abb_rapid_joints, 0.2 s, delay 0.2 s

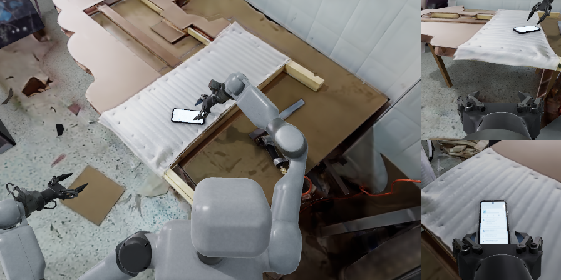R joints 42 77 -85 46 68 -22 -62, 666 86 128, 7 61 -79, 100 -6 4, 89. L joints 126 -37 -112 -94 -39 23 74, 298 565 131, 70 -41 -58, -51 -86 0, 89. Camera -89 5 1184, 49 0 -87, 2 -100 1
T_ROB_R: MoveAbsJ [42.1,76.8,-84.6,46.4,68.5,-21.6,-61.8], vmax, fine, tool0;
T_ROB_R: g_MoveTo 88.6;
T_ROB_L: MoveAbsJ [125.8,-36.9,-111.7,-94.3,-38.9,23.4,74.4], vmax, fine, tool0;
T_ROB_L: g_MoveTo 89.4;

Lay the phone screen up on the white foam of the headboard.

T_ROB_R: MoveAbsJ [43.2,75.3,-84.8,47.1,68.2,-21.5,-62.7], vmax, fine, tool0;
T_ROB_R: g_MoveTo 89.4;
